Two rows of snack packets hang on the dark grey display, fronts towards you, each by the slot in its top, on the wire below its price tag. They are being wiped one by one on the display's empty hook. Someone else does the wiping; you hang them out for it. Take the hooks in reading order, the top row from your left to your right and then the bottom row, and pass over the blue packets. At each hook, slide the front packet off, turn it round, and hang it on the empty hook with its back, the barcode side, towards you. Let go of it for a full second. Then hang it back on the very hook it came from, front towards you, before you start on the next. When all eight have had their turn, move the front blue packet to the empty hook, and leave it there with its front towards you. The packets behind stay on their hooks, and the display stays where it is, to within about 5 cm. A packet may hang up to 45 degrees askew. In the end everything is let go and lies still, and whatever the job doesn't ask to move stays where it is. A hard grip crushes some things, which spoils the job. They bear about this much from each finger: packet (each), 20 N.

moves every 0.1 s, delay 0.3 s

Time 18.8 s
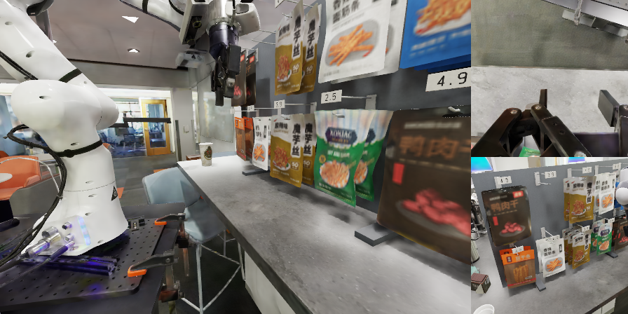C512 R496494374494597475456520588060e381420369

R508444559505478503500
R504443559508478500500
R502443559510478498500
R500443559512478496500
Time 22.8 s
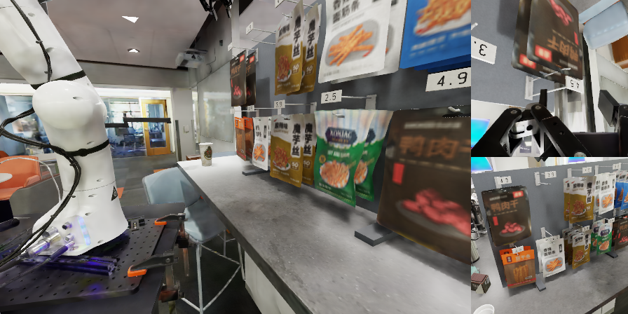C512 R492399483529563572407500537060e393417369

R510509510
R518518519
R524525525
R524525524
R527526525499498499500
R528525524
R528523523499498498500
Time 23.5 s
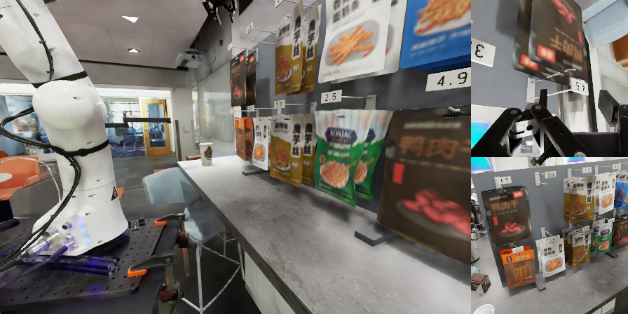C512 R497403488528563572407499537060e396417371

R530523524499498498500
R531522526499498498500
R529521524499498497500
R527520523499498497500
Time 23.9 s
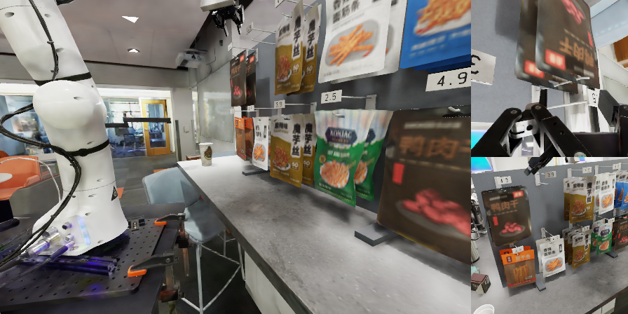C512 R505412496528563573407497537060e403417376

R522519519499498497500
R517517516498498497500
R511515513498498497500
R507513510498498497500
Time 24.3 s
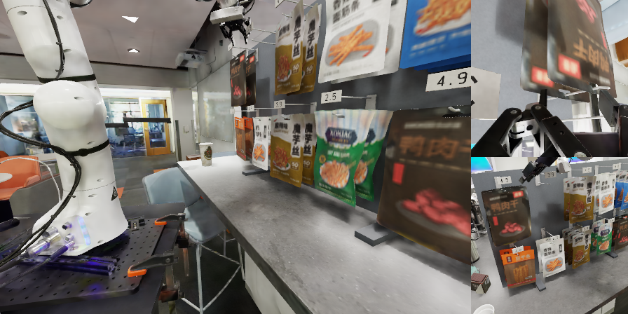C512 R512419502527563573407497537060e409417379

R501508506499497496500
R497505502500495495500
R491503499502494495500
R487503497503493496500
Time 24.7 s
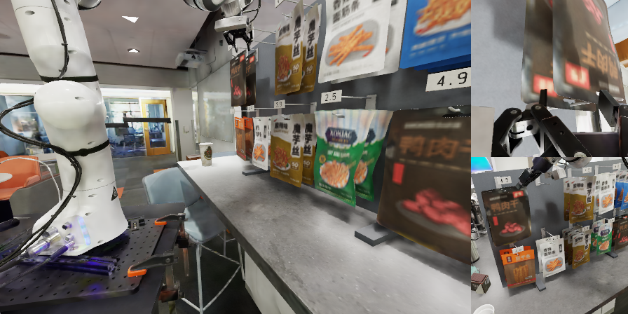C512 R515424507526563574407496536060e413418382

R484504494503493496500
R481504491503493496500
R480505489504492496500
R479506488504492496500
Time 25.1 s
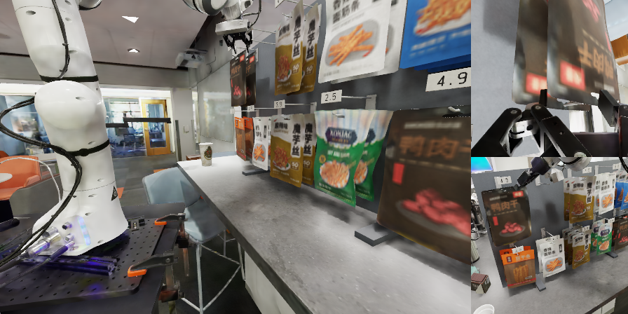C512 R513425510523559577405497531060e412418381

R480509487505493495500
R481512488505493495500
R482517489505494495500
R484521489505494496500
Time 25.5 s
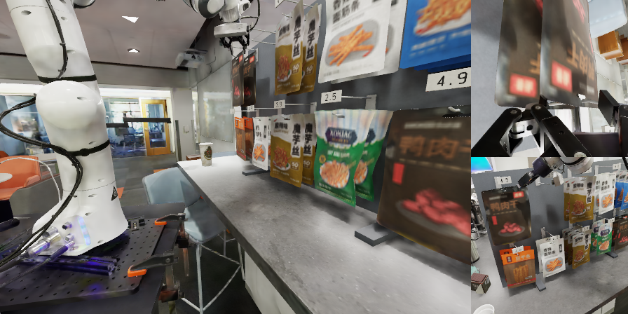C512 R508425510518555581403497524060e410417380

R488526490506495496500
R491529490506496496500
R494533491507498495500
R495535492507498495500
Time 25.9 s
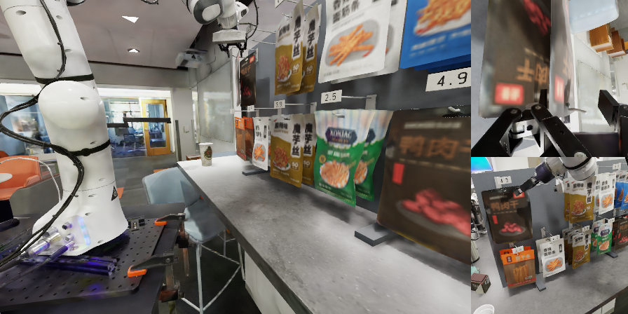C512 R504430510514548586402497518060e407417377

R496536493507499495500
R497533493506499495500
R498523492504499496500
R498518493504499496500
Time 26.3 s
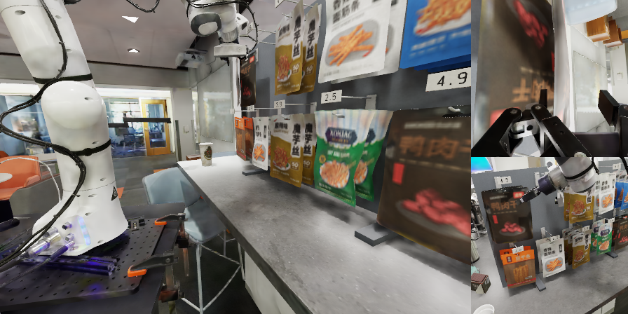C512 R504439510513542590401497516060e406417376

R499514494504499496500
R500513495504499496500
R500511496502499496500
R500509496502500496500
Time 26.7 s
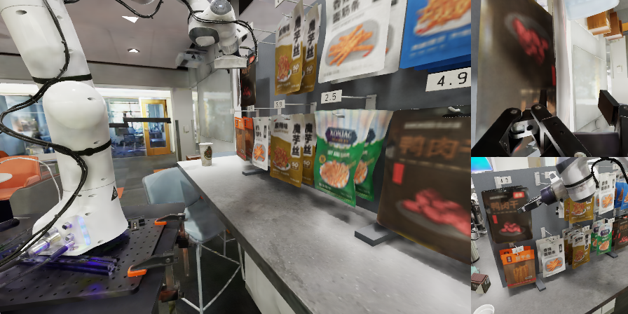C512 R504448510514536592401497516060e406417376

R500508497502500496500
R500508498502499496500
R501509498502499497500
R502509498502499497500
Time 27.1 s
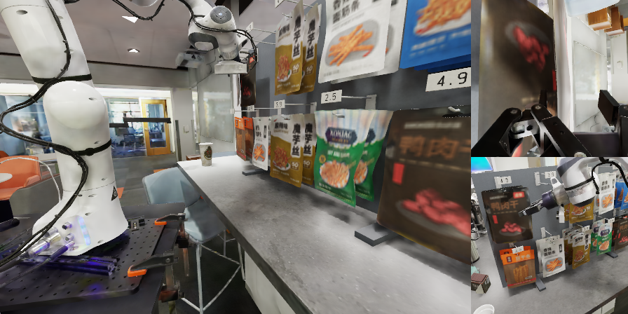C512 R504451510514533593401497516060e406417376

R501506497501499497500
R500503497501499497500
R499500497500499497500
R499498497500499497500
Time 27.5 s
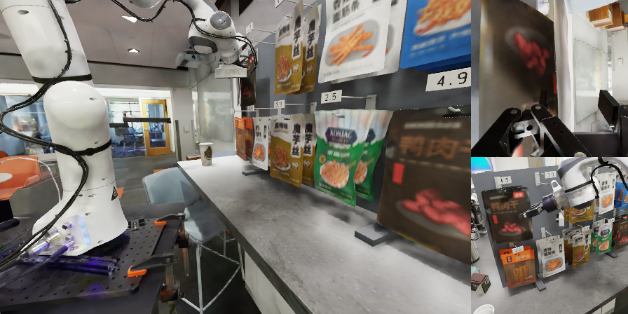C512 R504454510514532594401497516060e407417376

R499498497500499497500
R499498497500499497500
R499498497500499497500
R499499497
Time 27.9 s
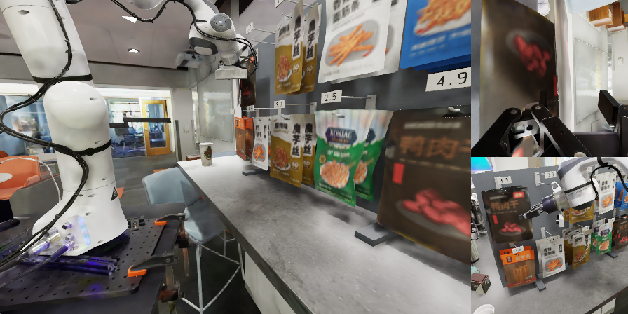C512 R504454510514532594401497516060e407417376

R498499498
R498499498
R498499498
R498499498
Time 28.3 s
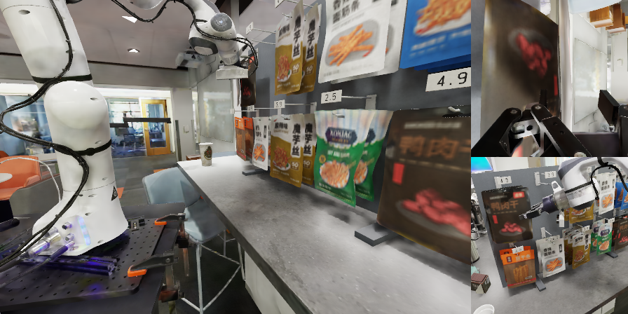C512 R505454510514531594401500515060e407417376

R498499499
hold
hold
hold
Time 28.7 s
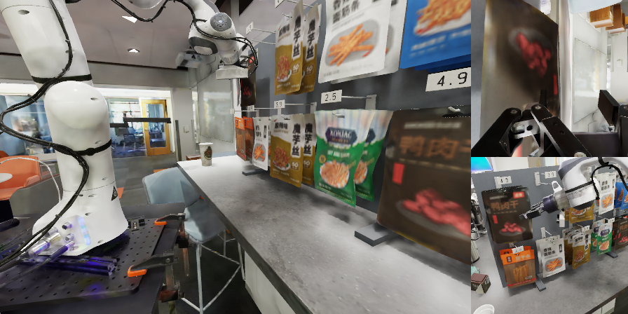C512 R504454509515531594401500515060e407417376

hold
hold
R500500500500500500461
R500500500500500500461
R500500500500500500464
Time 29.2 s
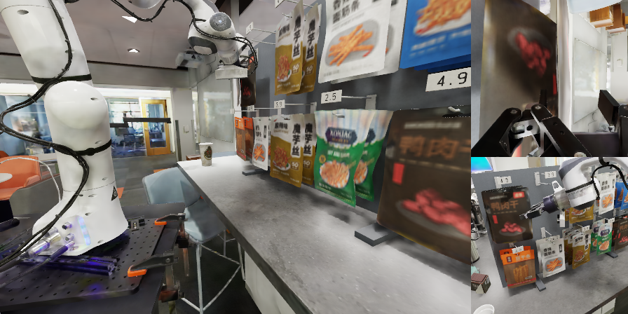C512 R504454509515531594401500515060e407417376

R500500500500500500474
R500500500500500500484
R500500500500500500493
hold
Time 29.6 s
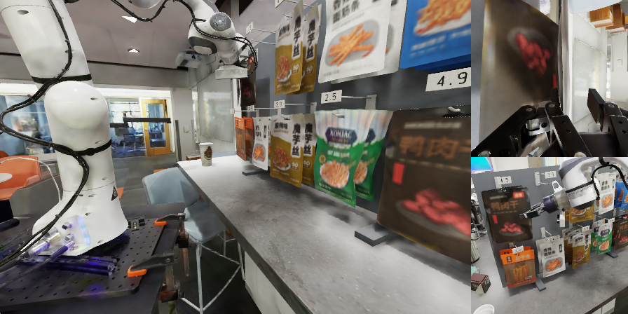C512 R504454509515531594401500515033e407417376

hold
hold
hold
hold
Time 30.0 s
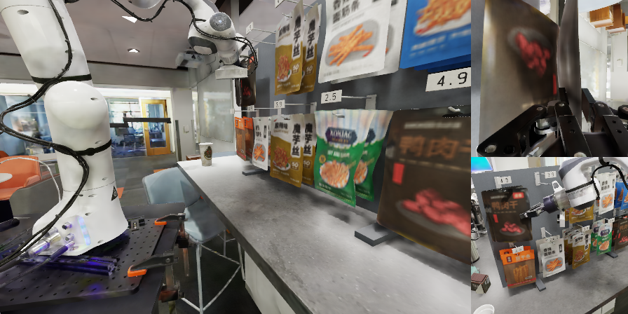C512 R504454509515531594401500515021e407417376

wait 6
R500500500500500500493
R500500500500500500493
R500500500500500500495
hold
hold
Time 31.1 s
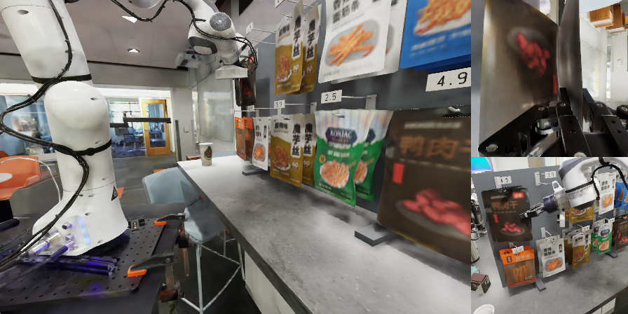C512 R504454509515531594401500515016e407417376

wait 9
R500500500500500500493
R500500500500500500493
R501500500500500500495
hold
hold
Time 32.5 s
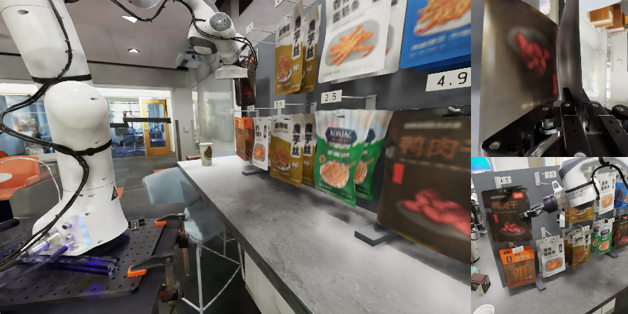C512 R504454509514531594401500515010e407417376

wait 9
R498498499
R495497497
R491496495
R486496493
R482495491
R479494489
R475494487
R473495485
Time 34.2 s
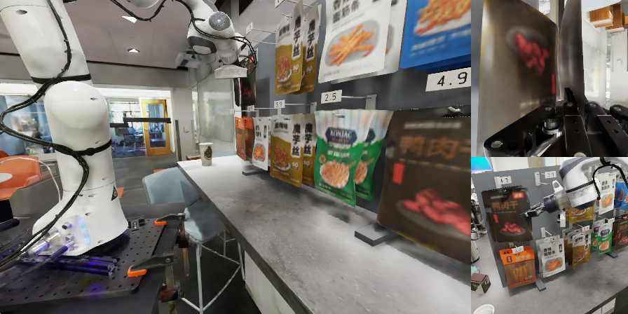C512 R503453509514531594401500515007e405417375

R469496484
R467497483
R465498482
R465499482499502502500
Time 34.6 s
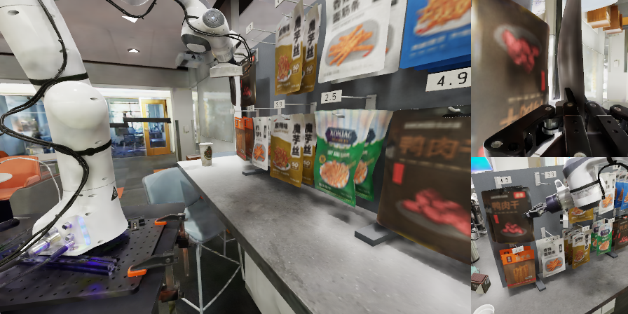C512 R496452506514531594401502514007e400417371

R466502489493502503500
R468505496487501504500
R472506504480502504500
R478505509477503503500
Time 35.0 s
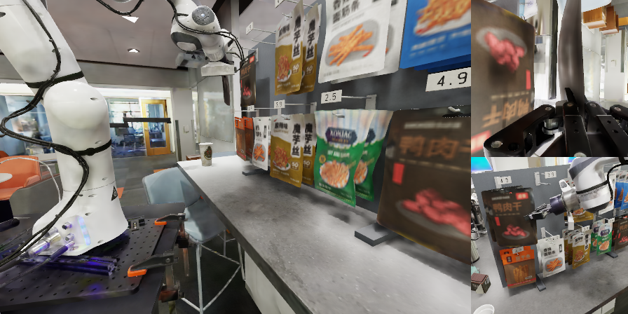C512 R488452503513532594401501513007e394417367

R484502512476505504500
R487498514477507504500
R490494515477509505500
R492492517477511506500
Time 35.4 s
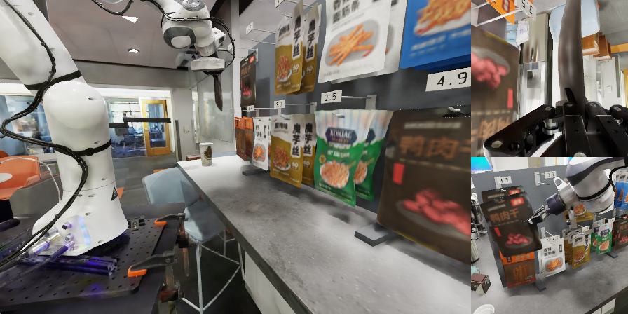C512 R479455503511550586401501512007e389418366

R494489518478513506500
R497486519479515506500
R498483518481517507500
R499481518483518507500
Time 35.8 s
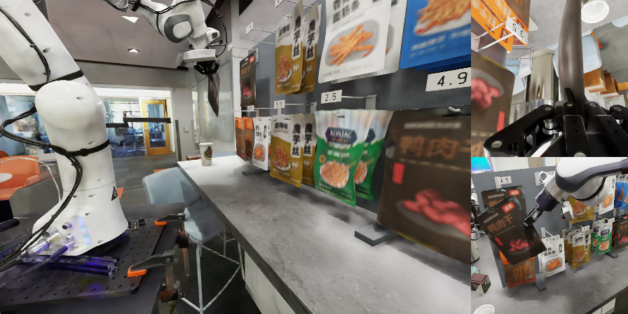C512 R473457506514571569402501519007e387419371

R500479517485520508500
R501478516486521508500
R501476515488523509500
R502475514490524509500
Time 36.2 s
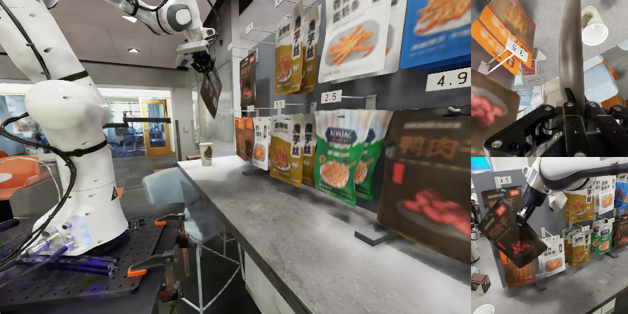C512 R469455509519586547407502536007e391418379

R503474513492525509500
R503474512494525508500
R504474511496526508500
R504475510497527508500
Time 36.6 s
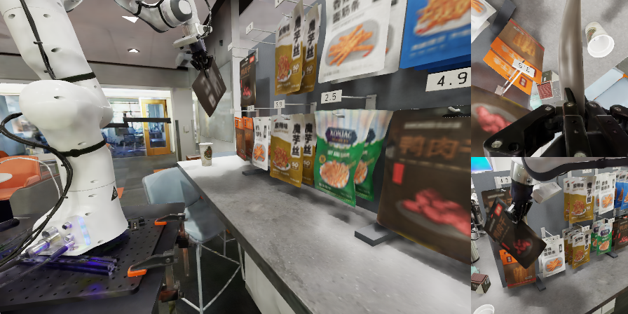C512 R467452510522593530415503553007e399418385

R503477509499528508500
R502479508500528507500
R502482507502528506500
R502483505502528504500
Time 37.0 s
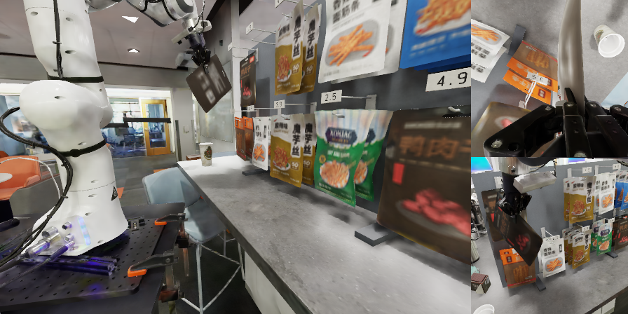C512 R467447509523596517431504572007e412419391

R503484502503528502500
R504485500503529500500
R505487498504529498500
R506488495504529496500
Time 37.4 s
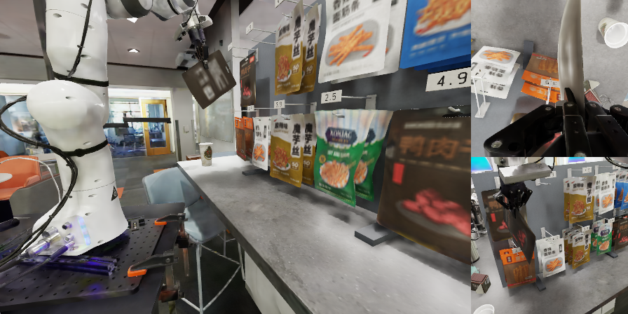C512 R467442508523597508456502590007e421422397

R508490493503528494500
R509491490503528492500
R510492488502527489500
R511493485502526487500
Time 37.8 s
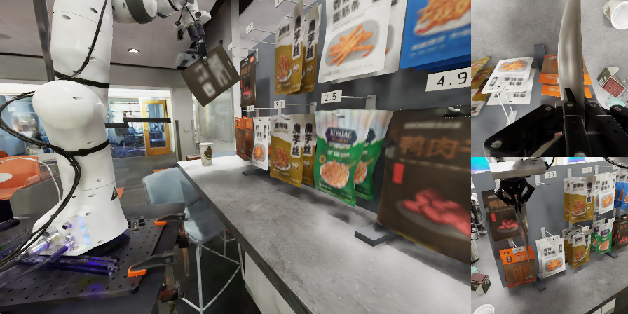C512 R468439505526597504478501598007e422424399

R513494481501526485500
R513496478500525483500
R515499475498524480500
R516501474497523478500
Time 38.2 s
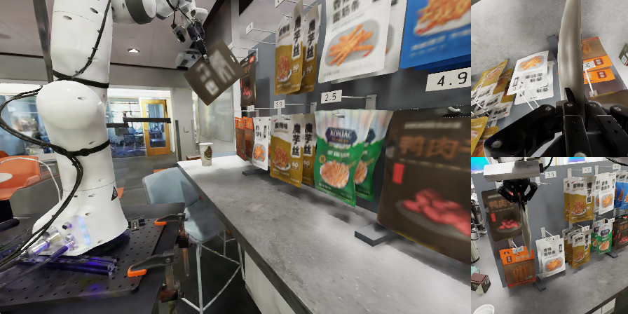C512 R471438501534594498503501600007e421423399

R517504472495521477500
R518505471494519476500
R520507470493517475500
R521507470492516474500
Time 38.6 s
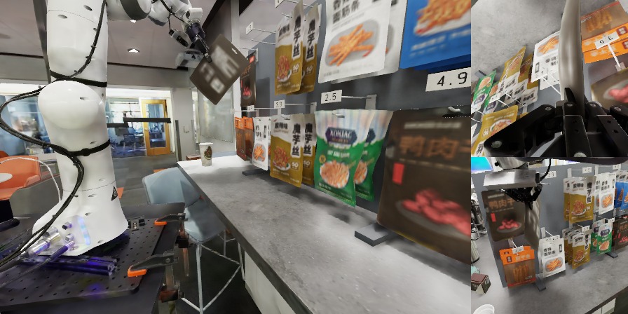C512 R476439493548586485528502596007e417422397

R522509470491514474500
R523510470490512473500
R524512470489509473500
R525513471489507473500
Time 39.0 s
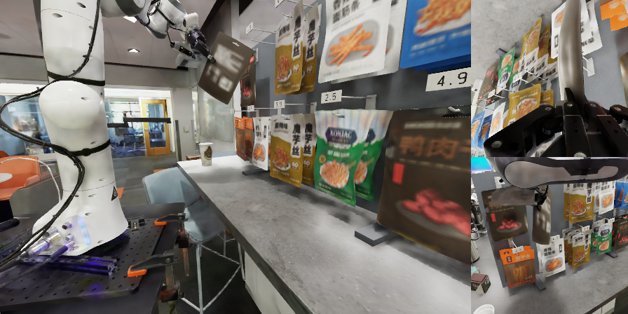C512 R482442485561573468543503590007e414421396

R528515473488505473500
R529514477489502474500
R523509484492500479500
R523505494495498484500
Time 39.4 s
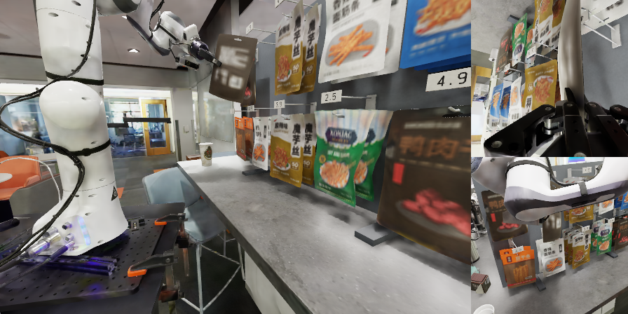C512 R489447478571555455551504586007e413420394

R522500501498497488500
R522497505500497490500
R518497507501497492500
R517498510501497494500
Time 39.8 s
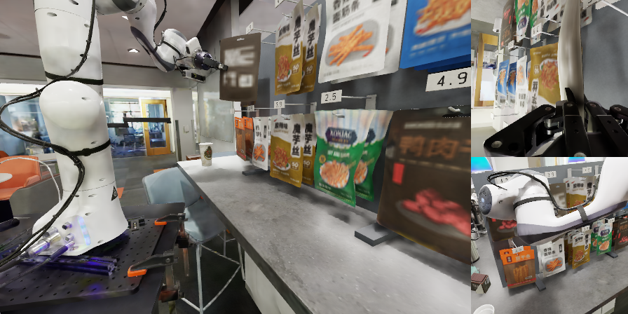C512 R496452472577537448555504584007e413420394

R515499513502496496500
R515499515502496497500
R515499516502497497500
R515498516502497497500
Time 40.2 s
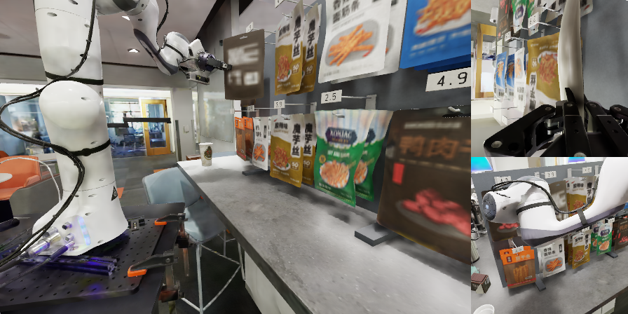C512 R500452471578532447555503583007e414420394

R515498517503497498500
R514498517503497498500
R511497516503497498500
R509497516503497498500
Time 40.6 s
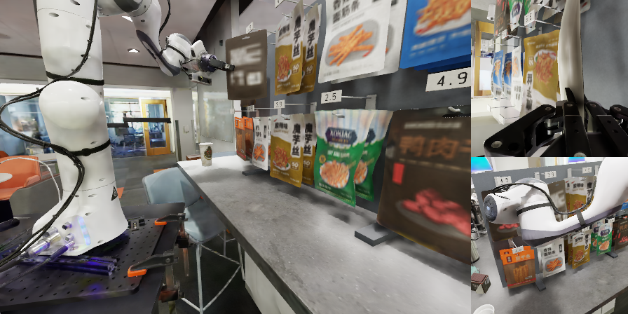C512 R503452471579531447555503584007e415421394

R507497515503497498500
R506497514503497498500
R506497514502497498500
R506497514502497498500
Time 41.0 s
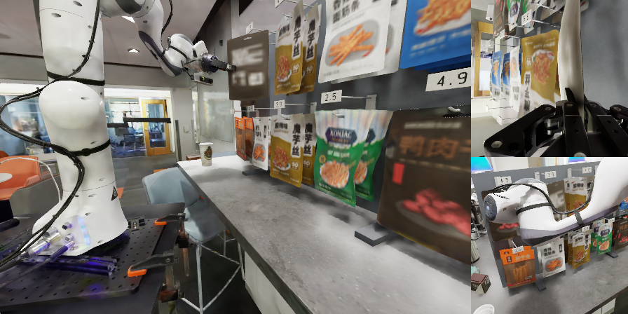C512 R505452472579531447555503584007e416421395

R505498512502497498500
R503499509
R500500505
R499500502
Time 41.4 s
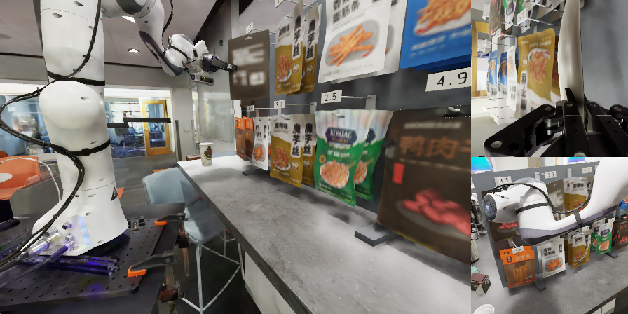C512 R506451474580531449553501585007e417421396

hold
hold
hold
hold
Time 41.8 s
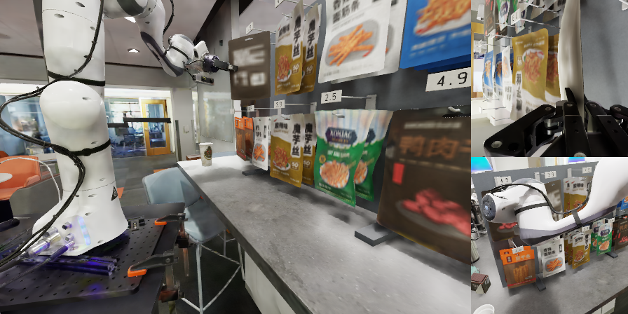C512 R506452476581531450552500585007e417422396

R503499502
R506499505
R508500507
R510501509500501501500
R511502510
R510502509
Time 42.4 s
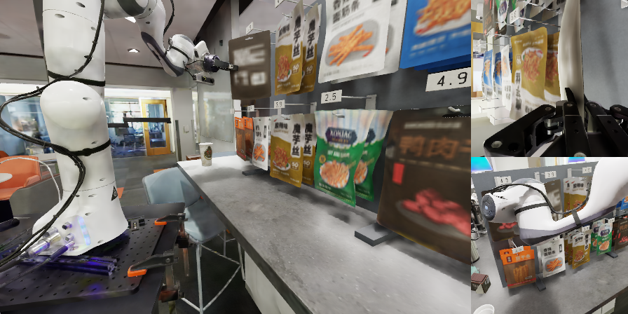C512 R507451476582530451552499585007e418422397

R507502506
R505502504
R505502502
R504501502
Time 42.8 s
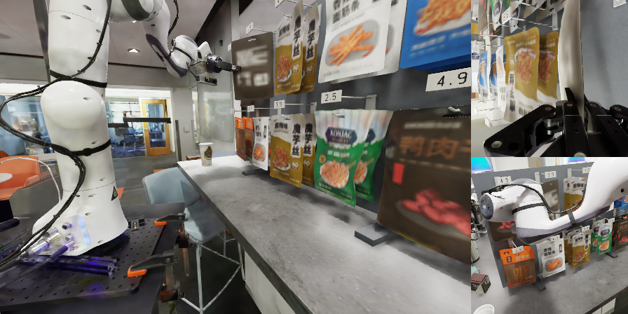C512 R511452479582531451552498586007e421423399

R504503501
R504505501
R502504500
R501502499
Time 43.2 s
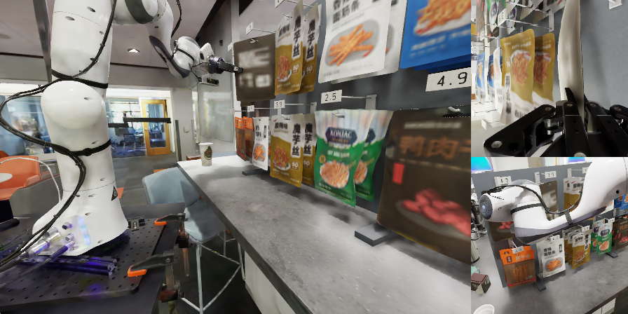C512 R513452480582531451552498586007e423424400

hold
R498500498
R498500498
R498500498
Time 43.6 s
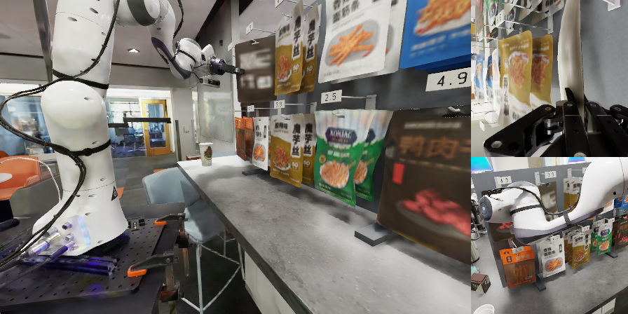C512 R514454481582531451552499586007e424425401

R498500498
R498500499
hold
hold
hold
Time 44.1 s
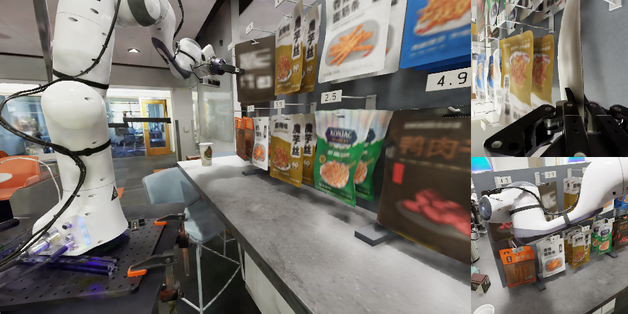C512 R514454481581531450552499585007e424425401

hold
hold
R500500500500500500540
R500500500500500500540
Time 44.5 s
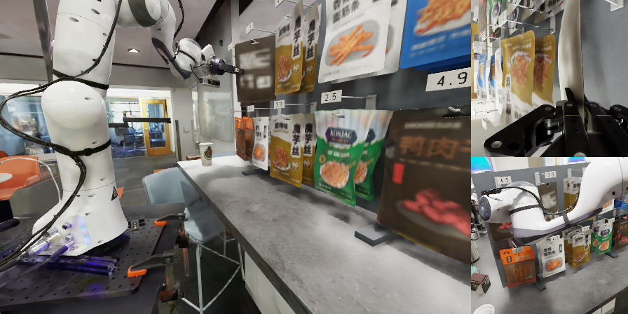C512 R513454480581531450553500585007e424425402

R500500500500500500540
R500500500500500500540
R500500500500500500532
R500500500500500500523
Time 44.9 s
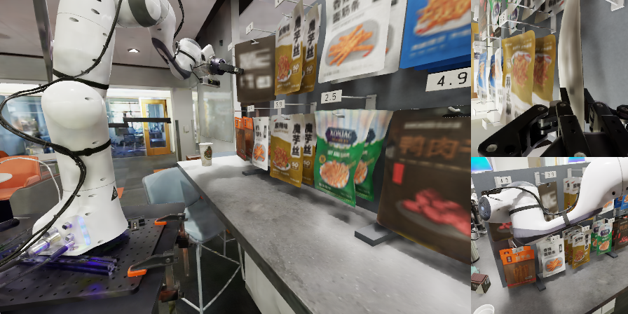C512 R513454480581531450553500585028e424425402

R500500500500500500514
hold
hold
hold
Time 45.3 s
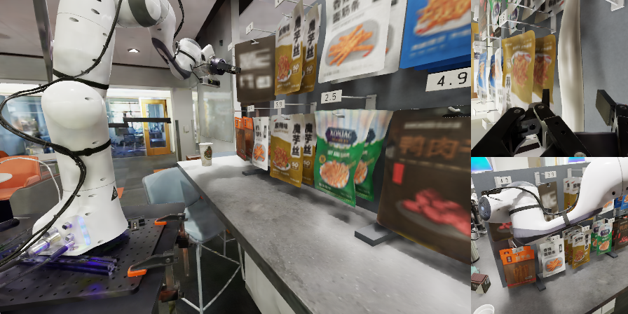C512 R513454480581531450553500585060e424425402

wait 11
R501500500500500500460
R501500500500500500460
R501500500500500500463
R500500500500500500473
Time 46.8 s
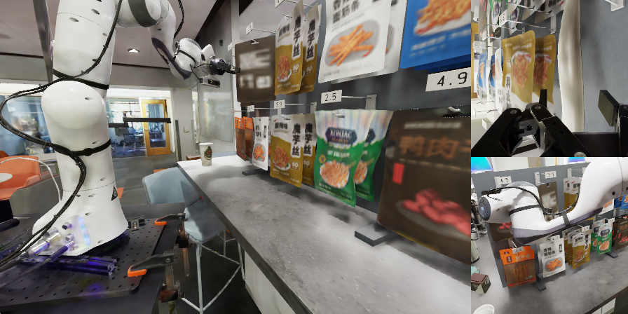C512 R513454480581531450553500585059e424425402

R500500500500500500482
R500500500500500500492
hold
hold
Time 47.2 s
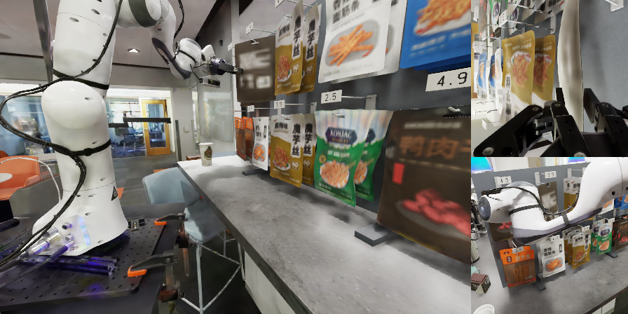C512 R514454480581531450553500585024e424425402

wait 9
R500500499500500500493
R500500499500500500493
R500500499500500500495
hold
hold
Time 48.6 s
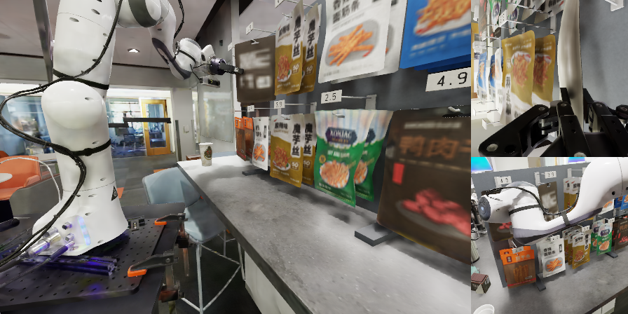C512 R513454480581531450553500585015e424425402

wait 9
R500500500500500500494
R500500500500500500494
hold
hold
hold
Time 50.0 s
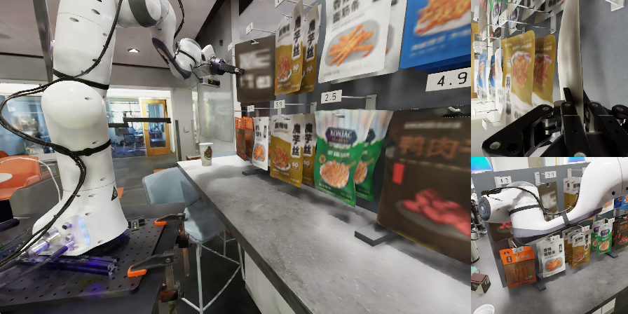C512 R514454480581531450553500585008e424425402

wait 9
R497498499
R494496498
R489494496
R484492493
R476493488
R471494484
R467496481
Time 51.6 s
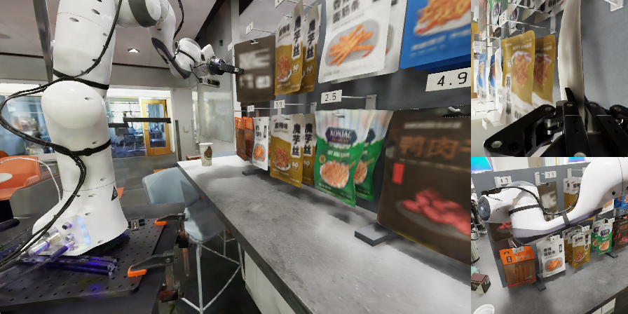C512 R513453481581531450553500585007e424425402

R465497479
R461496479501500500500
R459495479502501501500
R455490486506500507500
